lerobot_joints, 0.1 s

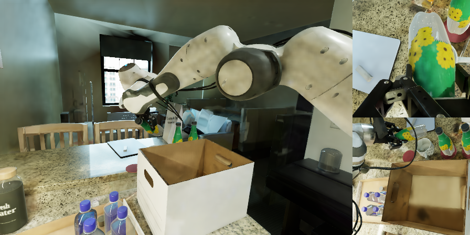R joints 30 49 -17 -62 -22 123 -79, 816 176 327, 40 -42 -81, -89 -40 -22, 59. Camera -7 479 549, 86 -48 -19, -48 -87 4
{"j1.pos": 30.3, "j2.pos": 48.7, "j3.pos": -17.3, "j4.pos": -61.9, "j5.pos": -22.2, "j6.pos": 123.2, "j7.pos": -79.0, "grip.pos": 67}

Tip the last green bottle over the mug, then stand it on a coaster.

{"j1.pos": 24.1, "j2.pos": 48.7, "j3.pos": -9.1, "j4.pos": -55.6, "j5.pos": -7.4, "j6.pos": 116.7, "j7.pos": -79.9, "grip.pos": 22}
